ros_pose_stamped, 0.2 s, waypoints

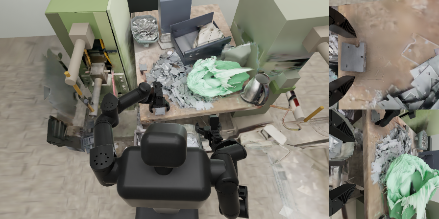R 371 -226 132, 81 13 -57, 16 -99 0, 94. L 507 58 7, 0 -1 -100, 14 -99 1, 87. Camera -185 -23 1219, 51 3 -86, 3 -100 -2
right_pose: {position: {x: 0.3709, y: -0.2263, z: 0.1321}, orientation: {x: -0.882, y: -0.069, z: -0.464, w: 0.036}}
right_gripper: {position: 0.0944}
left_pose: {position: {x: 0.5071, y: 0.0584, z: 0.0069}, orientation: {x: 0.998, y: 0.069, z: -0.001, w: 0.004}}
left_gripper: {position: 0.0875}

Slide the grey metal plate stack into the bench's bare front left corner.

left_pose: {position: {x: 0.5095, y: 0.0600, z: 0.0042}, orientation: {x: 0.998, y: 0.057, z: 0.002, w: 0.002}}
left_gripper: {position: 0.0877}
